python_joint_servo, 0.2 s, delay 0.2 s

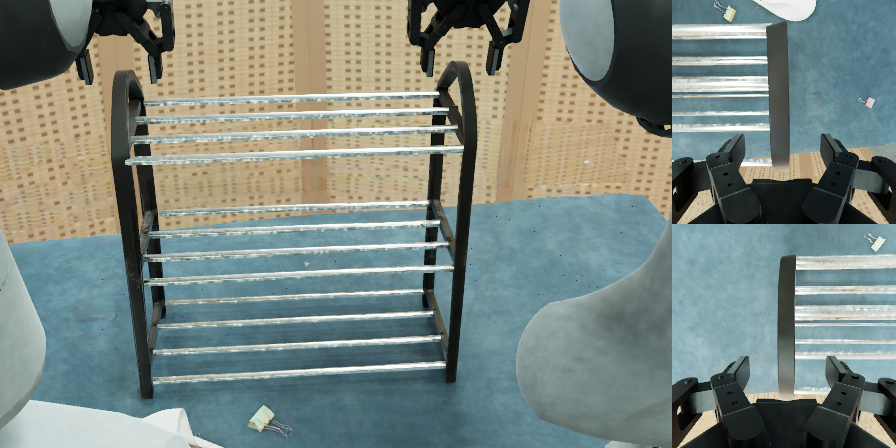R joints -24 -24 23 -123 9 110 138, 481 -228 434, 16 -2 -99, 13 99 0, 68. L joints -23 -11 13 -114 4 113 132, 539 174 435, 18 -1 -98, 13 99 1, 68. Camera -424 119 779, 84 -18 -51, -21 -98 0
right.servo_j([-0.418, -0.412, 0.398, -2.151, 0.154, 1.929, 2.406])
right.gripper.move(0.068)
left.servo_j([-0.404, -0.200, 0.234, -1.992, 0.074, 1.978, 2.296])
left.gripper.move(0.068)

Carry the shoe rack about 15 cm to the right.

right.servo_j([-0.419, -0.417, 0.403, -2.171, 0.151, 1.963, 2.414])
right.gripper.move(0.015)
left.servo_j([-0.405, -0.214, 0.236, -2.023, 0.061, 2.009, 2.299])
left.gripper.move(0.015)
